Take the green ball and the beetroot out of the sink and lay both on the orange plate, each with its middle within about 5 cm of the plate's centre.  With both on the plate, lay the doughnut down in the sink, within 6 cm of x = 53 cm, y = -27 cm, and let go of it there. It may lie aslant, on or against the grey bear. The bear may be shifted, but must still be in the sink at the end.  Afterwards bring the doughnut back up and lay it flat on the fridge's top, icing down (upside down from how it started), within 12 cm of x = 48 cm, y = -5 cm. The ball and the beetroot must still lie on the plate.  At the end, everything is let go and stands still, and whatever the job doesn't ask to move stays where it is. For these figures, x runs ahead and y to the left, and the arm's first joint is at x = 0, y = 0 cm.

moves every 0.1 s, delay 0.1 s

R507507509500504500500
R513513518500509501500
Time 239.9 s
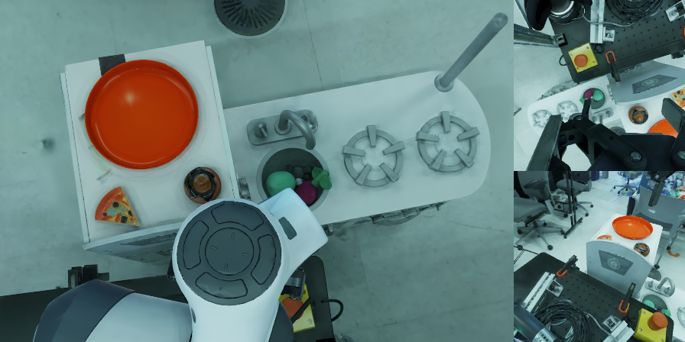C579 R496690254498600495401499517088e470598144

R521521528501513501500
R526526535500516501500
R528528538500518502500
R527529540500519502500
R527530540500519502500
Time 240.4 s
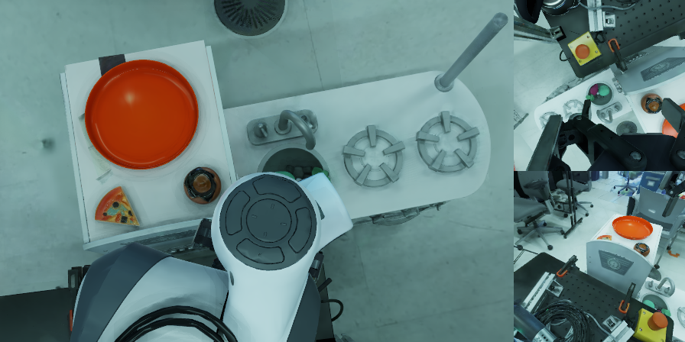C579 R504698264497600498406498533088e471595156

R527530539500519502500
R520522530500514501500
R520523529500515501500
R521524530500517502500
R523526532501519502500
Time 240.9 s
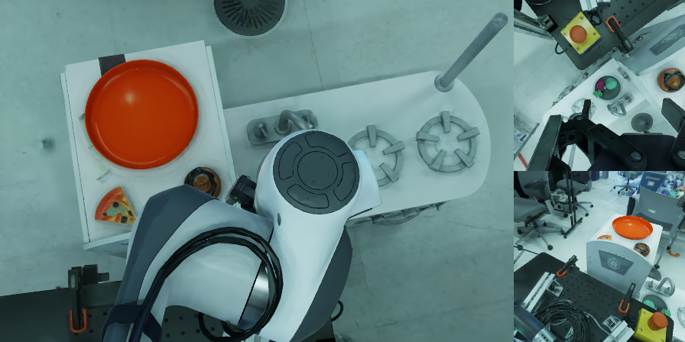C579 R511707274495600498413496550088e474594174

R525531533501520502500
R526534534501521502500
R524534532500520502500
R524535532500521501500
R524536532500521501500
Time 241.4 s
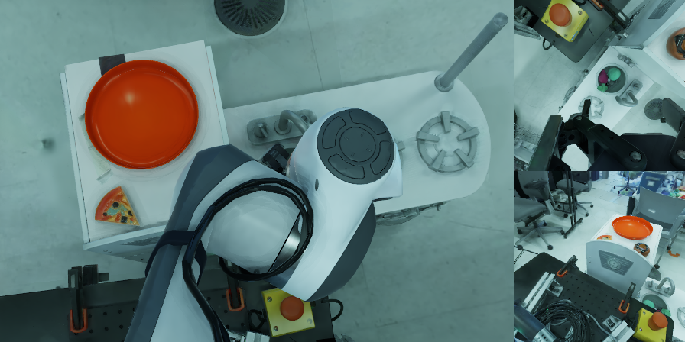C579 R519718284493600501427494568088e477596189

R521533528501519501500
R521535527501520502460
R521537526501522502460
R519532522501520501460
R519535521501521501469
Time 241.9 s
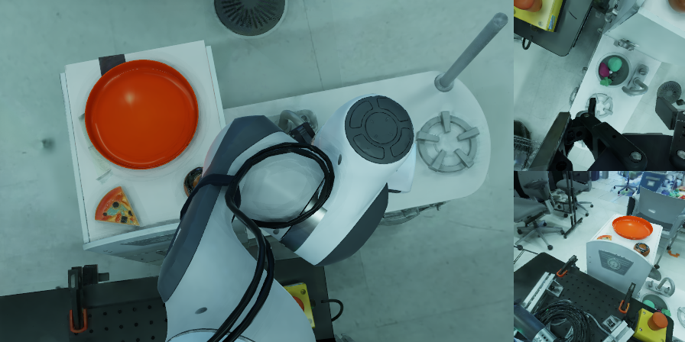C579 R526731293492600504445492583067e480601204

R518538521501522502478
R515532518501519502488
R515536517501520502500
R515540517501523501500
R511532514501519501500
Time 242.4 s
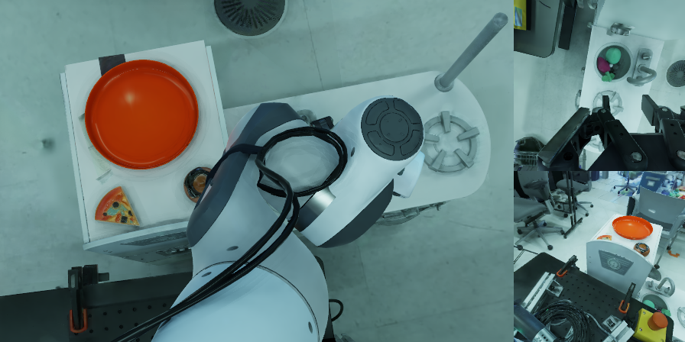C579 R531743298491599507467491594046e483607216

R510537513501520501500
R510540513502522502500
R507532511502518502500
R508536509502519502500
R507540508502520502500
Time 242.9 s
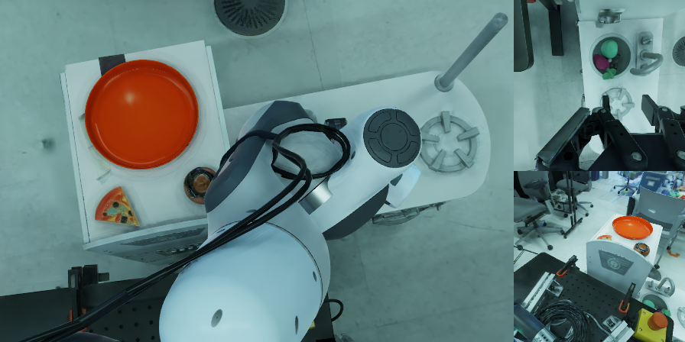C579 R535756300492599509489490599046e486615225

R506539508502519502500
R507544507502519502500
R508547507502520502500
R508547507502520502500
R508550507502520502500
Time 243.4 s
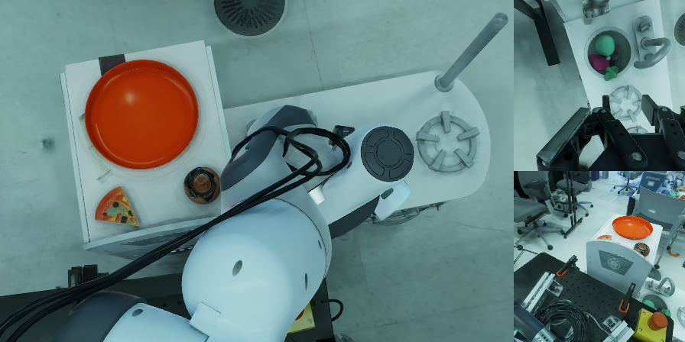C579 R537771301493599512511488599046e489624232

R508551508502520502500
R507549508502520502500
R507550508502520502500
R506551508502521502500
R506549508502520502500
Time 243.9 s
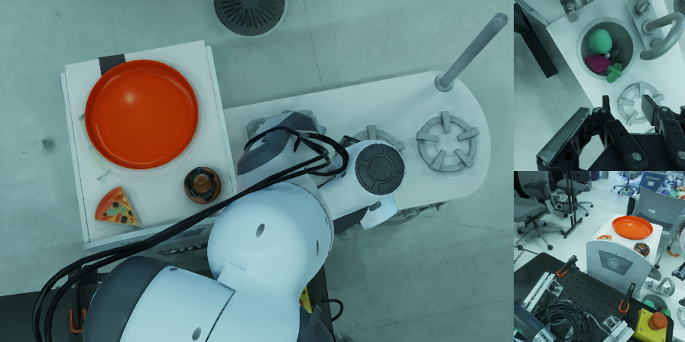C579 R539788302495599515533488594046e493636240

R505549507502520502500
R504546507502519502500
R503541507502518502500
R503536507502515501500
R502524506502511501500
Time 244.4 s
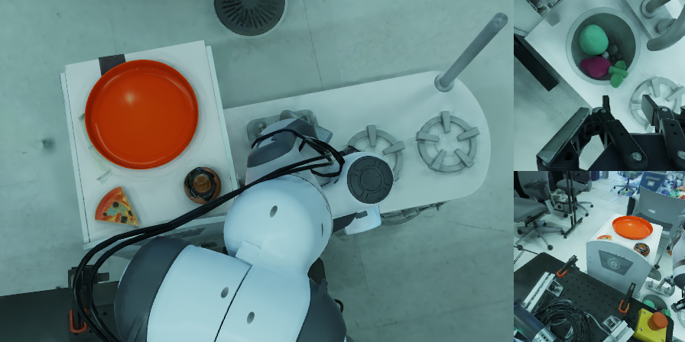C579 R540804302497599516552488585046e496648244

R502520506502510501500
R501516505502509501500
R501514504502509501500
R500514503502508501500
R500513502502507501500
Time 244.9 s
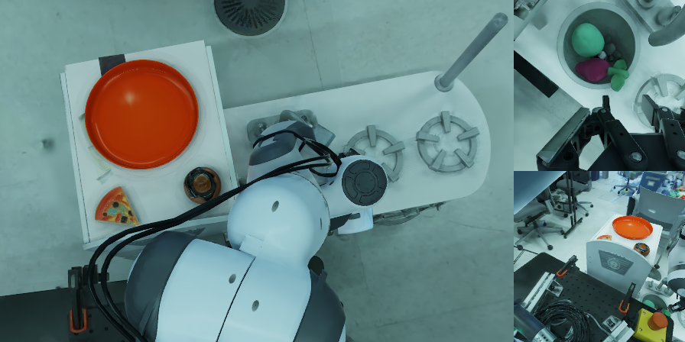C579 R541810303498599517558488580046e497655246

R500513502502507501500
R500513502502507501500
R500511502502506501500
R499508502502505501500
R499505502501504501500
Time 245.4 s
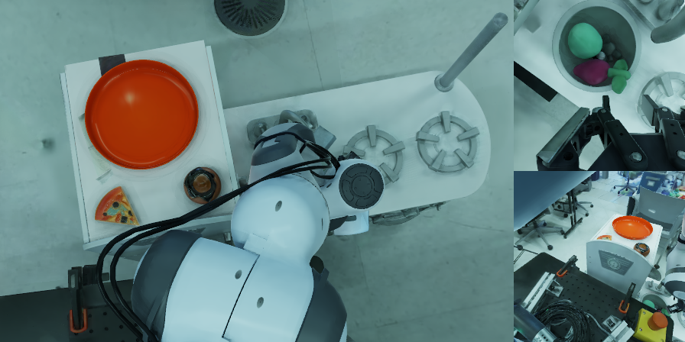C579 R541813303499598518562487577046e498658246

R499503502501504501500
R499502501501503501500
R499502501501503501500
R499502500
hold
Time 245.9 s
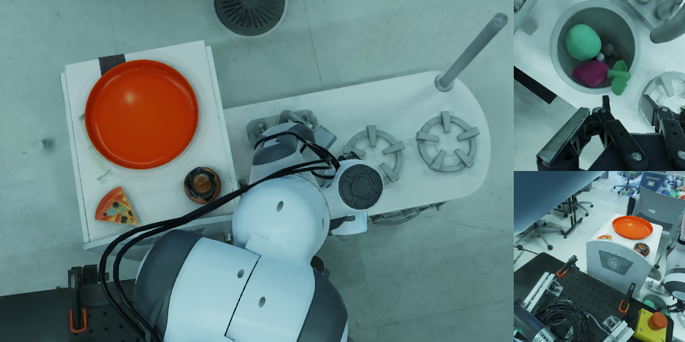C579 R540814304498598518564487576046e498659247

hold
hold
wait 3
R499511502
R499522504500498501500
R499531506
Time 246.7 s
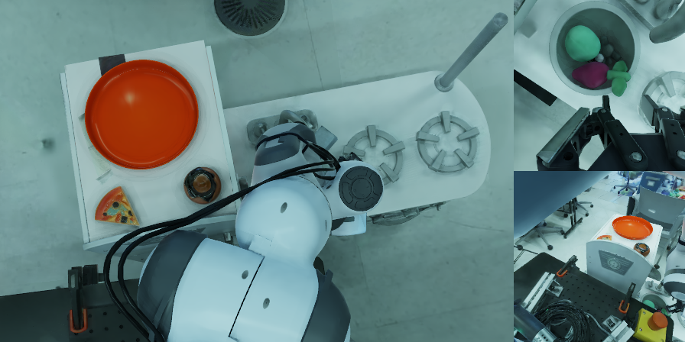C579 R540815304498598519565487575046e499661247

R500535506
R501533506
R502528506
R502522506
R502514506
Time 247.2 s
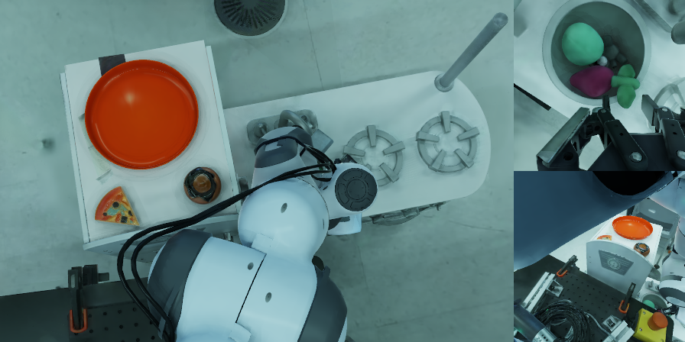C579 R540826305497598519564487575046e499670247

R502511505
R502510504
R501510503
R501511502
R500511502
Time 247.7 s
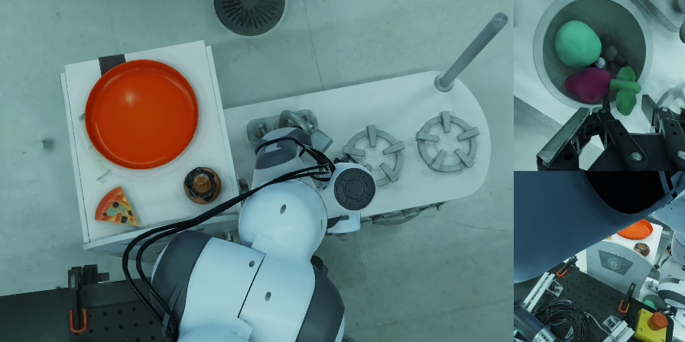C579 R540830306498598519564487575046e499674248

R500509501
R500506501
R500503500
hold
hold
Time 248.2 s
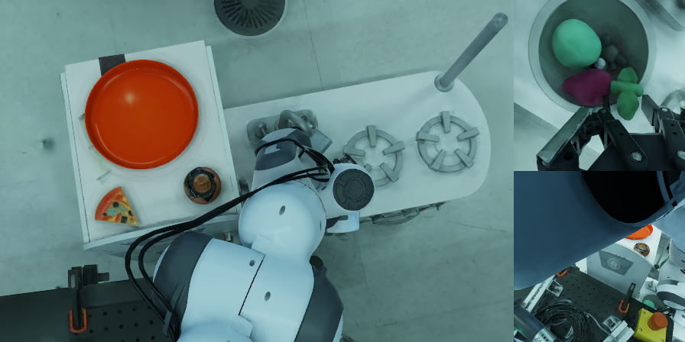C579 R540832307498598520565486575046e499677248

hold
R499501499499498501460
R499501499499498501460
R499501499499499501460
R499501499499499501467
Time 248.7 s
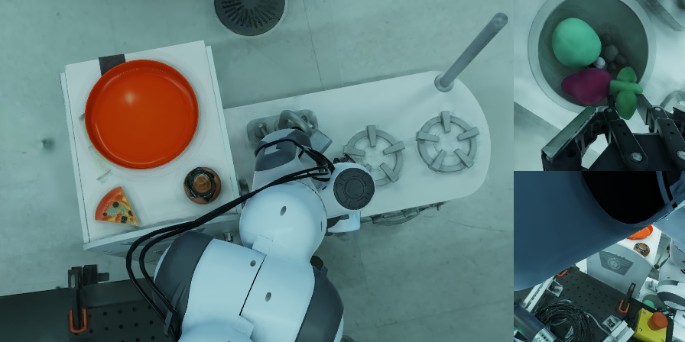C579 R540832307498598519564487576026e500677248

R499501499499500501475
R499500499499500500479
R500500500500500500479
R501500500500500499479
hold
